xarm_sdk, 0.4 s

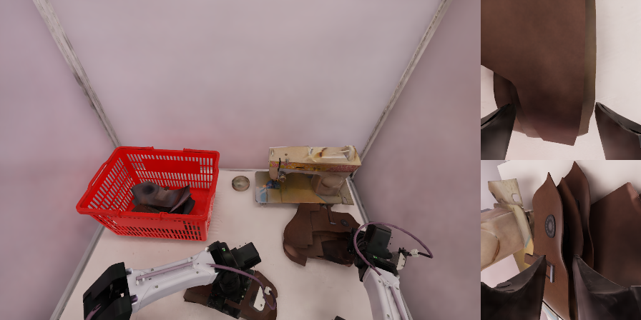R 296 -437 118, 60 -44 -67, -65 22 -73, 25. L 137 19 71, -15 -15 -98, -91 40 8, 78. Camera -68 -22 878, 71 -2 -71, -3 -100 0
right.set_servo_cartesian([296.5, -436.8, 117.9, -132.3, -8.6, -118.1])
right.set_gripper_position(246)
left.set_servo_cartesian([136.8, 19.4, 70.7, 175.4, -11.3, -112.6])
left.set_gripper_position(766)

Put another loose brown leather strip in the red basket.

right.set_gripper_position(251)
left.set_servo_cartesian([137.7, 17.7, 71.5, 175.5, -11.4, -112.6])
left.set_gripper_position(773)
